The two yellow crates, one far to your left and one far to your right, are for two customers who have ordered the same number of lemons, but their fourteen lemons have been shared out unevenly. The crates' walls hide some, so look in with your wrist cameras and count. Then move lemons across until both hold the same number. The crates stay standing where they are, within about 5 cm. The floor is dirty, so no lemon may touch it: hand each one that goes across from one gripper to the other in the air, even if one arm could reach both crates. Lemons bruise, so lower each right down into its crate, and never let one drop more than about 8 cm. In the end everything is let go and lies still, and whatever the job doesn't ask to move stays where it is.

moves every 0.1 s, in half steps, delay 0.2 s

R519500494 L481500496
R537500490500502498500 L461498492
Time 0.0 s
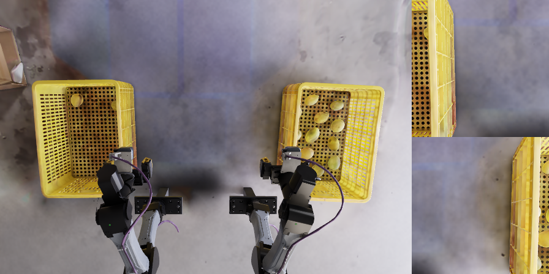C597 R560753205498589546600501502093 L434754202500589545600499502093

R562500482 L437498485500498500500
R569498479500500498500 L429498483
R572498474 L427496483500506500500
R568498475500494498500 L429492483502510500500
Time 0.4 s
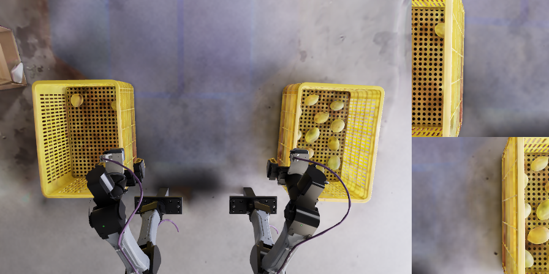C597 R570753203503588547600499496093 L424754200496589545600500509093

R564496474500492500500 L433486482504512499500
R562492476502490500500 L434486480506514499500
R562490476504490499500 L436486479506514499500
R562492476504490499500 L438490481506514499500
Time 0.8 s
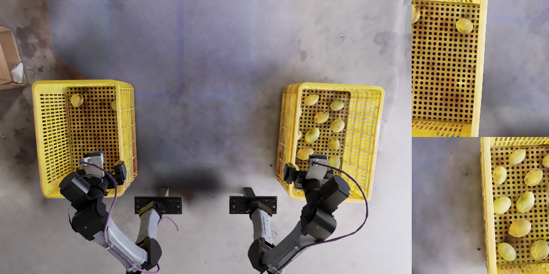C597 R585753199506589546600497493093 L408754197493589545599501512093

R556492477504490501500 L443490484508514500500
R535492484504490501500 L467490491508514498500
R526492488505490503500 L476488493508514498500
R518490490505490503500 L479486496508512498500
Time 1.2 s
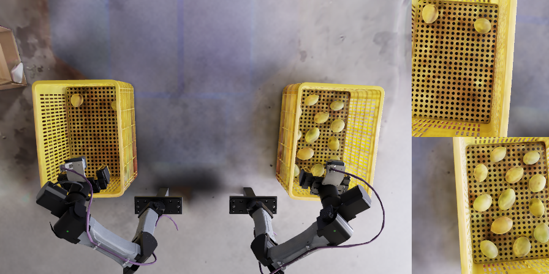C597 R597754195509588546599494492093 L396755193492589546599502512093

R521490491505492503500 L478488495508510498500
R517492492505492503500 L480490494507508496500
R511494494505494505500 L489490496507510496500
R507492494505494505500 L494488499507508496500
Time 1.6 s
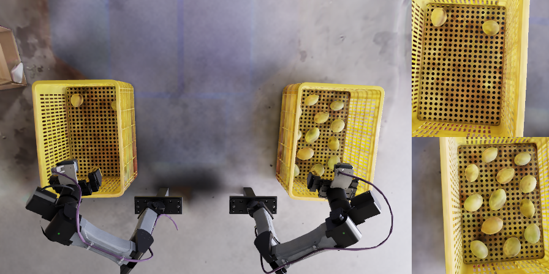C597 R603754193509587548600493493093 L389754191492587548599503510093

R505492495505494505500 L498490498505508497500
R503492497503494505500 L498490500505508497500
R503492497503496505500 L496490499505506497500
R503492497503496505500 L496490499505506495500
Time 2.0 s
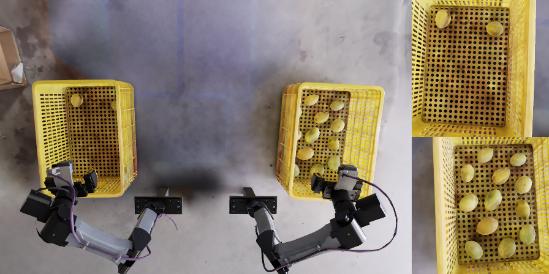C597 R606753192510587548600492494093 L387754191492587549599504509093

R497494497503496505500 L500490500505506495500
R493492497503496505500 L507490503505506495500
R489492498504496507500 L513490501505506495500
R488492501504498507500 L515490503505504495500
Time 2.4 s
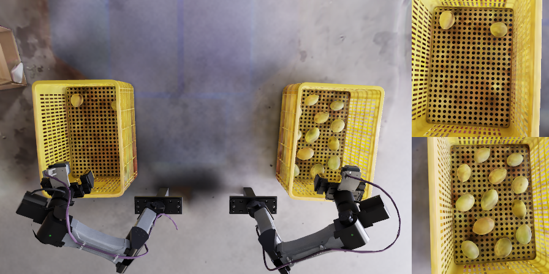C597 R608753192510587548600492494093 L385754190492586550599504509093

R488494501504498507500 L515490501505504495500
R488494501504498507500 L513490501505504495500
R490496500503498505500 L513492501503504495500
R494496499 L508494500
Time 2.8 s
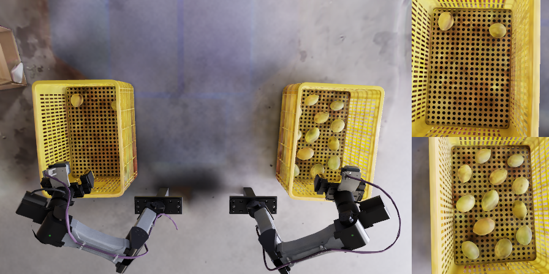C597 R607753192508587549600494495093 L385754191493586551600503508093

R496500499 L506498501
hold
hold
hold
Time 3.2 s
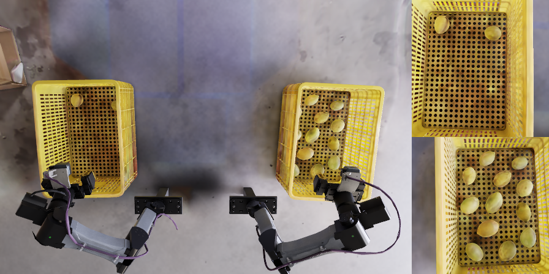C597 R606752192507586550600495495093 L387753191495585552600502507093

hold
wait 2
R508526510497506503494
R515550523495514505494
R524576534493520506489
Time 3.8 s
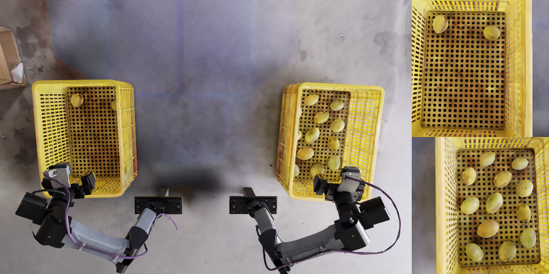C597 R606754192506586550600496495089 L386753191495586552600501507093

R534584542494526501489
R543580548495528497493
R548576551497530495500
R552576552497532495500
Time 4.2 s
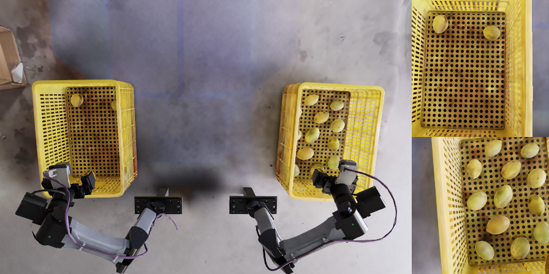C597 R608767196504589545599502486078 L386753191495586552600501507093

R550582552497532495500
R550584552497532495500
R548584553498532492500
R548582553498532492500
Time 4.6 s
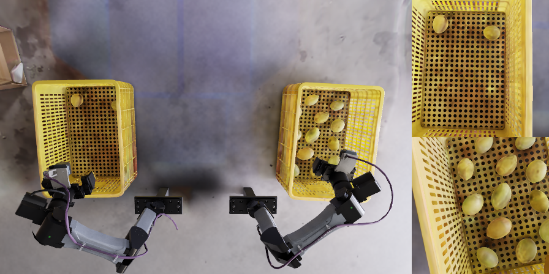C597 R612778201507591541597504476078 L386753191495586552600501507093

R546582551498532492500
R546582551500534492500
R544584550500534490500
R544584550500534490500
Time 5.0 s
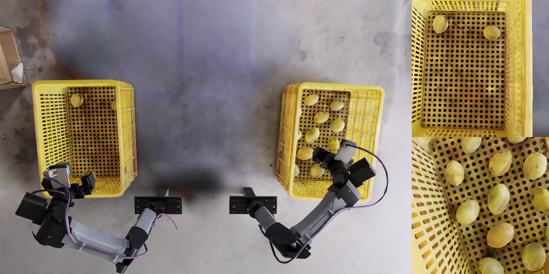C597 R616791206510592537593504464078 L386753191495586552600501507093

R544582550500532490500
R544582550500532490500
R541584548502534489500
R537586547502534489500
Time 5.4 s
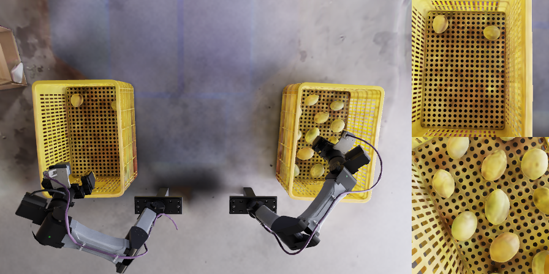C597 R620804212514593534588504452078 L386753191495586552600501507093

R537586547502534489500
R537586547502534489500
R537586545501534487500
R537582545503534487500
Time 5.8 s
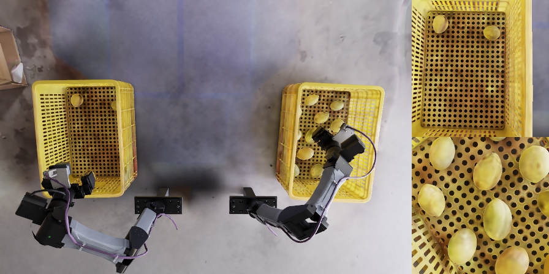C597 R623818218518594530581504441078 L386753191495586552600501507093

R539580547505534487500
R539578549505534485500
R540570551507532484500
R537540547506526482500
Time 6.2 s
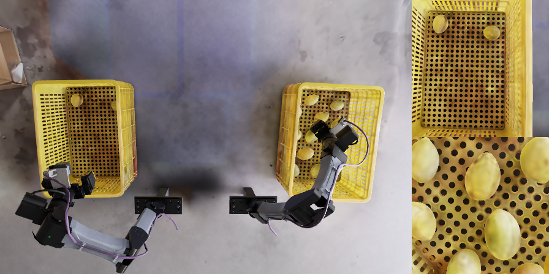C597 R626834221520595525572503431078 L386753191495586552600501507093

R538528543508522482500
R537520539508522482500
R532526536506520482500
R525530531505518485500
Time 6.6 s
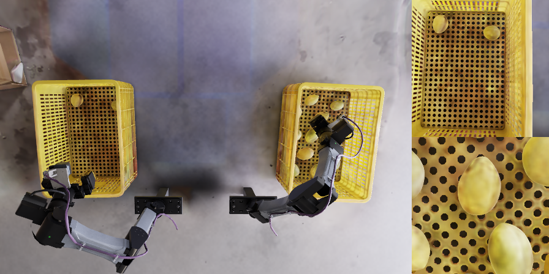C597 R629841225524594524566502425078 L386753191495586552600501507093

R521526528505516487500
R522518528505514487500
R522512528505512485500
R522512528505512485500
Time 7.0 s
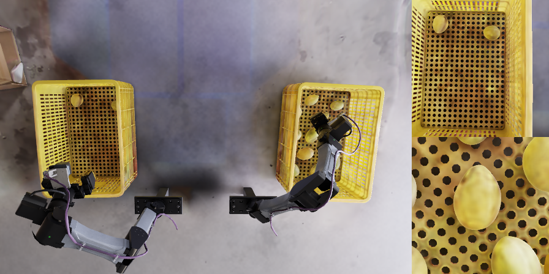C597 R630847226526594522562502421078 L386753191495586552600501507093

R520514526503512487500
R518514525503512487500
R515510521503510487500
R513504520503508487500
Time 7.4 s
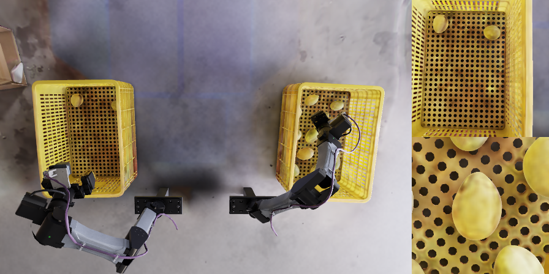C597 R631849228528594522559502420078 L386753191495586551600501507093

R513502520503506487500
R512502518501506487500
R512502518501506487500
R510502516501506487500
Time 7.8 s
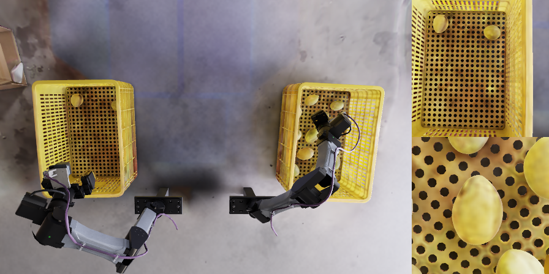C597 R631849228529593522559501419078 L386753191495586551600501507093

R509502514502504489500
R508498508503504493500
R509498502
R506498501
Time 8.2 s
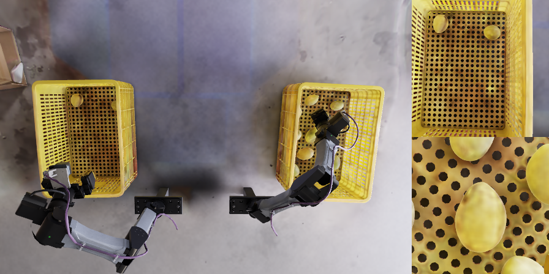C597 R632850230533592522557499418078 L386753191495586551600501507093

hold
hold
hold
hold
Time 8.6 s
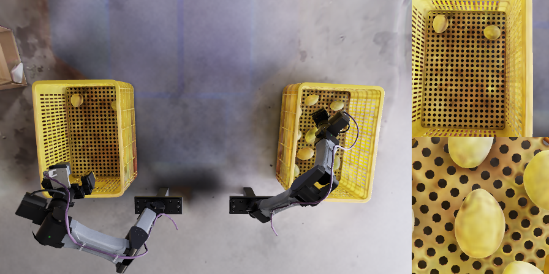C597 R633849231534591522557499418078 L386753191495586551600501507093

R507528505 L500500500500500500494
R512554510 L500500500500500500494
R517578511 L500500500500500500489
R514586507 L500500500500500500489
R516574509 L500500500500500500489
R517560513 L500500500500500500493
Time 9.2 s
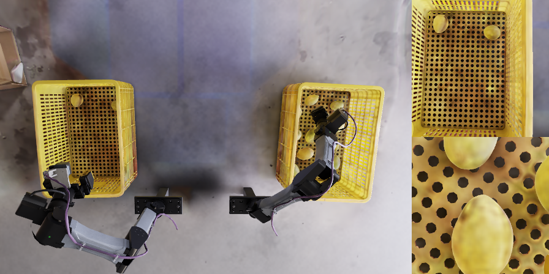C597 R634863232533592521557498418078 L386753191495586551600501507077

R518538515
R515524511
R511510506
R509504502
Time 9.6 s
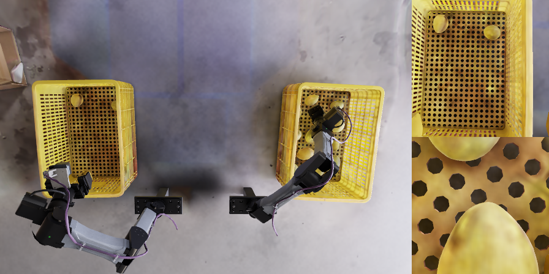C597 R635870233533592521557499418078 L386753191495586551600501507072

R508500498500498500494
R505502497500498500494
R503502495500498500489
R503504493498498500489
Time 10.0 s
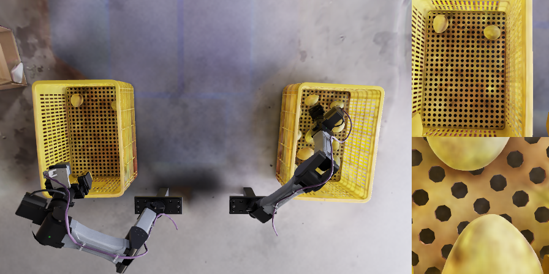C597 R636870235534591523557499418073 L386753191495586551600501507072

R503504493498498500489
R501504494498498502489
R499504496498498502489
R496504499500498502489
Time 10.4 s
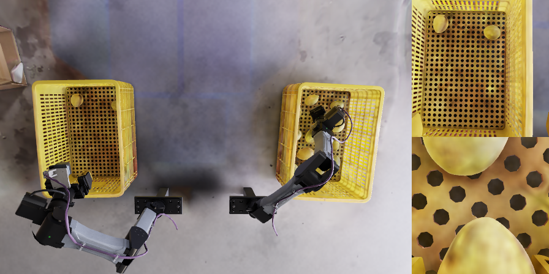C597 R637870234534591522556499417056 L386753191495586551600501507072

R492502502500498502489
R492502502500498502489
R492502502500498502494
R494502501500498502494
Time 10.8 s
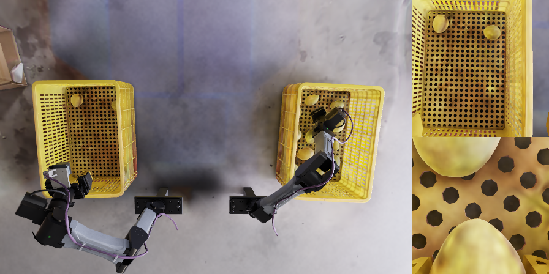C597 R637870234534591522556499417050 L386753191495586551600501507072

R493490497500500502494 L504504501
R491478496500500500504 L509506504500502498500
R486450493502494502500 L523514509496504493500
R479422490502490502500 L536522513496506491500
R475394489505486503500 L547530516495506485500
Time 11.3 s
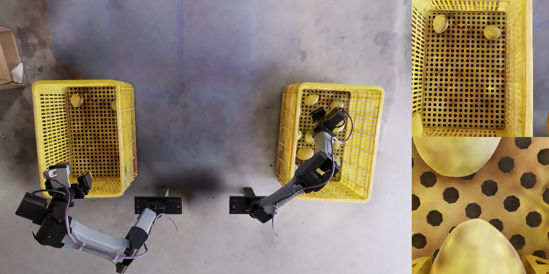C597 R637870233534591522557499418050 L387753191495586551600501507072

R488394503508488498500 L539528510495504487500
R492378512514484497500 L541522507495502489500
R486378509516476497500 L545522509495504489500
R475376499516472500500 L554524511495506487500
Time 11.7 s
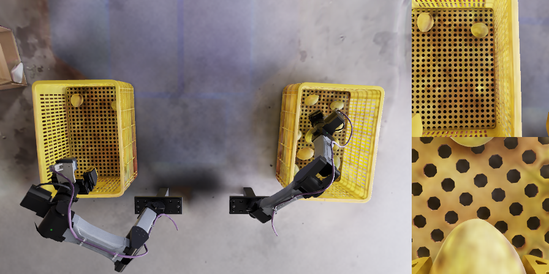C597 R632860232530592527564502423050 L392758194503587548600495503072

R484398500514478499500 L542514507498504490500
R486396501516476499500 L542512505498502490500
R479394498516474499500 L548512506498502490500
R468384495516470500500 L557518510495504487500
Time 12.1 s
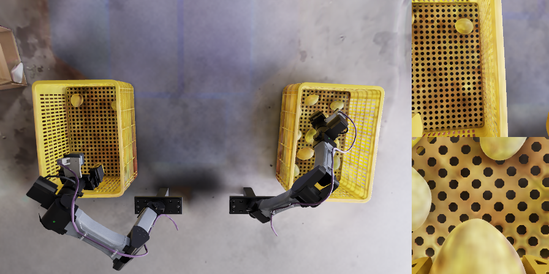C597 R629850232526590535572506430050 L396761196509588546599490500072

R479398498514478499500 L546510506498504490500
R478394501516476499500 L544510505498504490500
R468398495516472500500 L548514504497504488500
R456392487517468502500 L559520508495506485500
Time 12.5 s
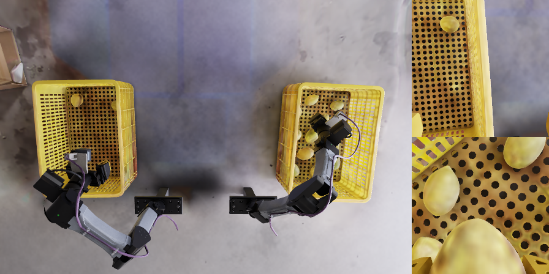C597 R626838233521587544580511440050 L402763198514589543599485498072

R453382490519466502500 L564520511494506483500
R449378493520466500500 L564518511496506482500
R445382492520466500500 L562518511496504482500
R438392487521464502500 L564518511496506480500
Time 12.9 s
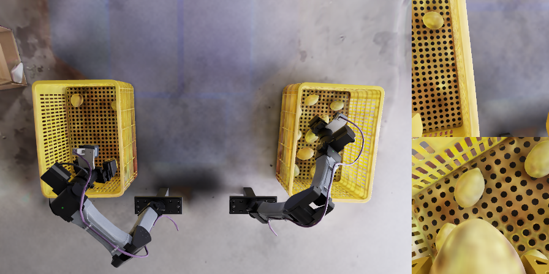C597 R620826232513584553588515454050 L409767200521590538598480494072

R433396486519464504500 L566518512495506479500
R431402484519464504500 L566518512495506479500
R423404484521464504500 L566522512493506477500
R414408482521462504500 L566524512492506475500
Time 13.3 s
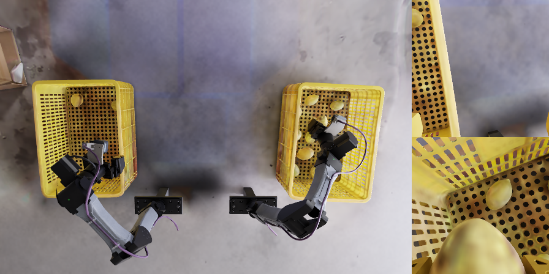C597 R613813232503579561594519471050 L416770202528590534596474491072

R412414482521464504500 L564524513491506475500
R407422486521462502500 L564528513488506474500
R399428485521462504500 L567532514488506474500
R393436487521460504500 L564532513488506474500
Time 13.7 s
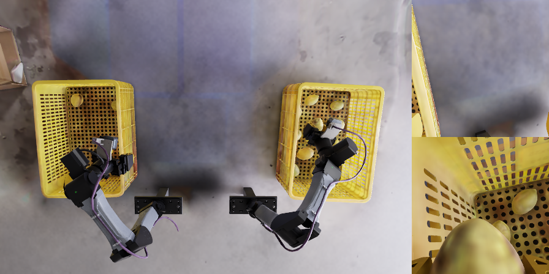C597 R603803229492573568597521489050 L425772205536589529593467487072

R387442488521460504500 L566530510486504474500
R385446488521460504500 L564528513486504472500
R387452488521460504500 L564528511486506472500
R385456488521460504500 L565528508486506472500
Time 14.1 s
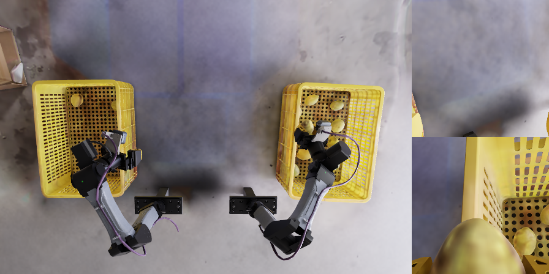C597 R589798229479568570597522508050 L432776208543587523590460485072

R384462486522460505500 L567528508486506472500
R387464488524462505500 L567526506484506475500
R389466489525462503500 L567528508484506473500
R394466493529460502500 L567528506484506473500
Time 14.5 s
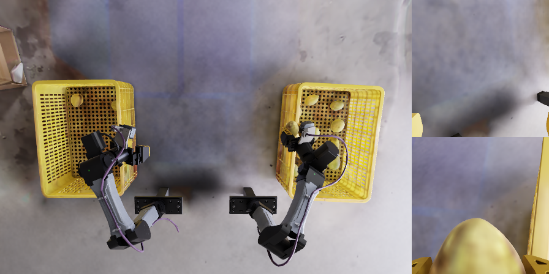C597 R575798227466565568594524524050 L439779210550585518587453483072

R397464496529462502500 L567526506484504473500
R397468498531462501500 L566524504484504473500
R397470496531462501500 L566524504484504473500
R399470496531462503500 L566526504482506473500
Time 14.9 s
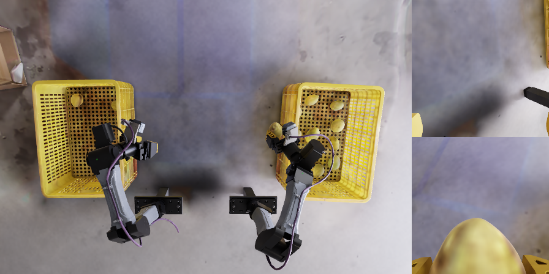C597 R560799226453560565588524541050 L447782213557582511582446482072

R401470495531462503500 L568526501482506473500
R400470493532462505500 L568524501482506473500
R400472493532462505500 L566520502482504475500
R400474491530462506500 L566520502482504475500
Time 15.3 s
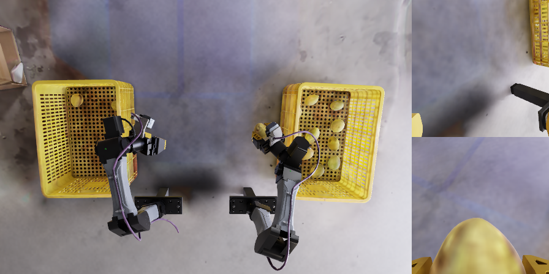C597 R545801225441555559579522557050 L455786215563578504577439481072

R402476493530462506500 L566520504482504475500
R404482490528462506500 L564518504484506475500
R404490490526462507500 L564516504484506473500
R401496487524462509500 L563514507484504473500
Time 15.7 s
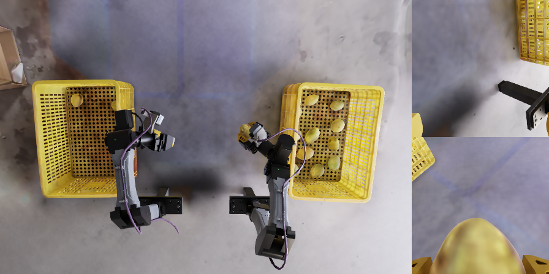C597 R530801223431549552567517573050 L463790217568573497571432482072

R403494486524462509500 L563510509484504475500
R403490486524462509500 L564506511486504474500
R405488488524464509500 L564506511486504474500
R411488487524466509500 L559506509487504476500
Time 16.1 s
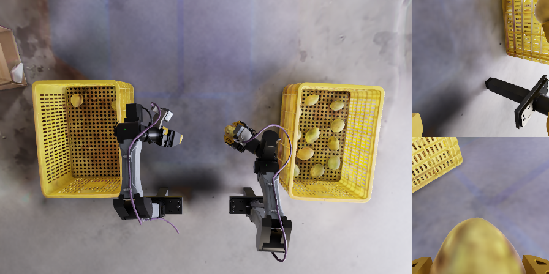C597 R514805222420545540550513585050 L472794218574566489564425483072

R435482492521474510500 L546502504487502480500
R445478494521478510500 L542498503488500482500
R450476495519480510500 L537496500488500482500
R449476493518478508500 L537498502488500482500
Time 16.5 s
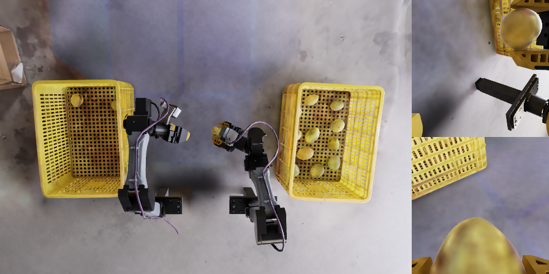C597 R504808220415542533540509591050 L477796220577562485560422484072

R452476494516480509500 L536500498488500482500
R458472497516482509500 L532498497488500484500
R464468502518484508500 L528496498489500486500
R466464503518486508500 L526496498489500486500
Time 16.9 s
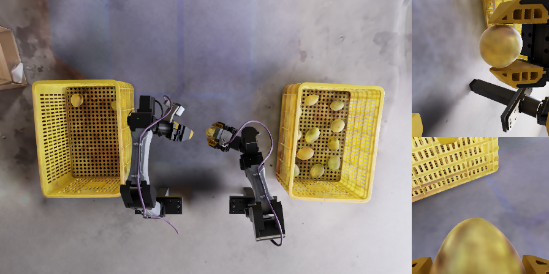C597 R499810218413541528534509594050 L480797221579559483557419484072

R468464505516486509500 L526496496489500486500
R468466505516486509500 L525496492489500486500
R468466505516486509500 L525496492489500488500
R474466504514488509500 L521494493489500488500
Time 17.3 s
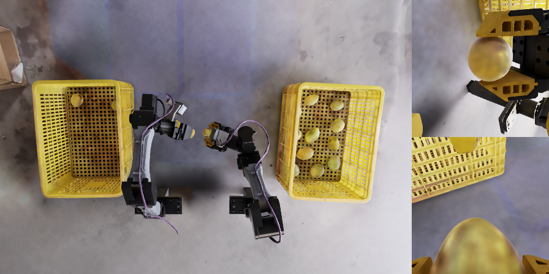C597 R497810218412540525531507595050 L482797222580557482555418484072

R478464503514490509500 L519494494490500490500
R482464504514492509500 L517494492490498490500
R484464503512492508500 L516494490490498490500
R484466501512492508500 L516492488490498490500
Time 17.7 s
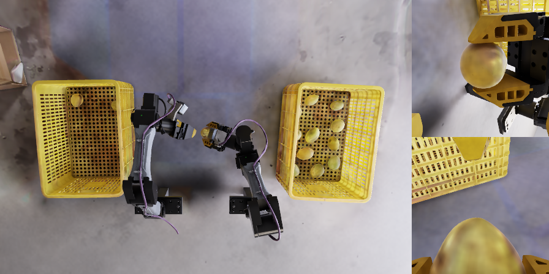C597 R495810218412540525529505596050 L482798222580557482555418484072

R484466501510492508500 L516494488490498490500
R486470501510494506500 L512496489490498492500
R493474504507496505500 L508498490490500494500
R497480503505498503500 L504502489491500498500
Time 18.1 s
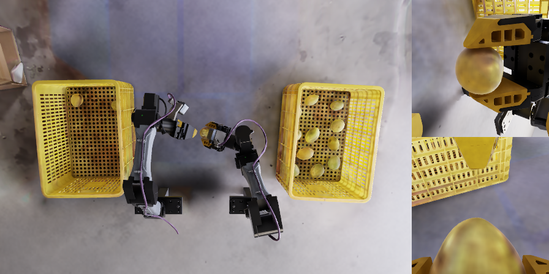C597 R494808218410537523526504596050 L484797222582554482552416485072

R498484502 L502502489492500500500
R500488502 L500500492
R500490500 L499500494
R500492502 L499500494
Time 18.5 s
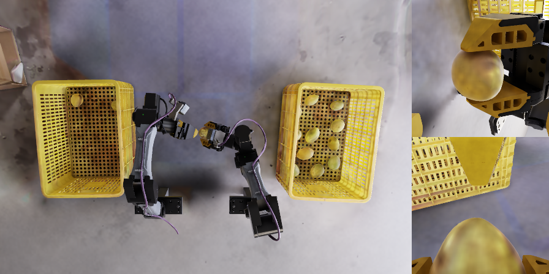C597 R493807219409536523525503597050 L485797221583553480551415487072

L499502496
hold
hold
hold
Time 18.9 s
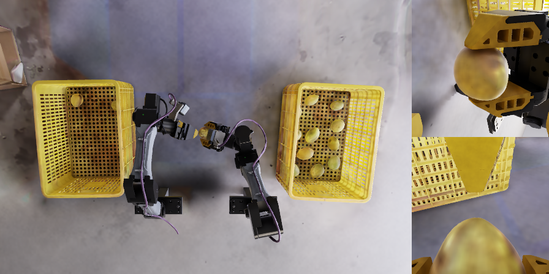C597 R493806219409535523525502597050 L485797221583552480551415488072

hold
L524516497
L548532494
L551532497
L557528506512498497500
L558526514518496496500
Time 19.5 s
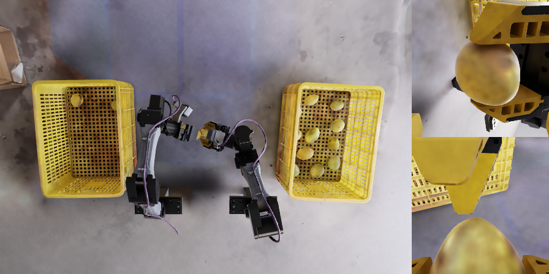C597 R493806219409535523525501597050 L490802216581552474552415493072

L552520515518494496500
L549506520521496495500
L531490530523496495500
L519484529524496497500
